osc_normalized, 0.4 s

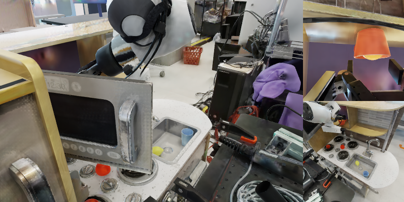R 702 114 302, 81 31 -50, -37 93 -1, 60. Camera 223 405 524, 53 -70 -48, -80 -61 0

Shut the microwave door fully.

[-0.311, -0.121, 0.120, -0.167, 0.311, 0.200, -0.37]
